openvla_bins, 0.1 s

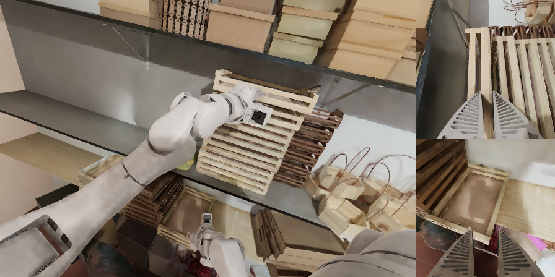R -45 465 803, -18 42 89, 98 15 12, 52. L 178 -138 580, 60 -28 75, -20 86 48, 20. Base. Head -29 31. Camera 925, 20 -86 -46

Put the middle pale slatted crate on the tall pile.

129 128 128 128 128 128 111 126 124 136 129 127 127 0 128 128 128 128 128
